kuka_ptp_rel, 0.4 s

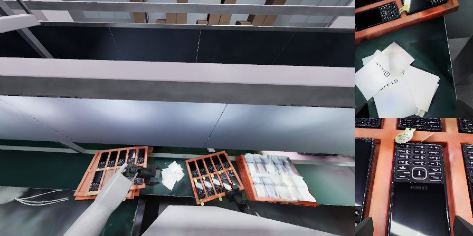R joints 40 -23 2 83 -12 10 9, 238 -352 42, 77 17 -62, 26 -96 5, 65. L joints -28 36 -8 -113 -17 0 69, 268 170 250, -3 -70 -72, -99 9 -4, 68. Torso joints -30. Base. Camera 162 60 1005, 62 0 -78, 2 -100 1

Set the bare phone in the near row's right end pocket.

R: PTP_REL {A1 0.31, A2 0.00, A3 -0.03, A4 1.10, A5 0.00, A6 -1.29, A7 0.00}
R: GRIP(64.7)
L: GRIP(70.0)
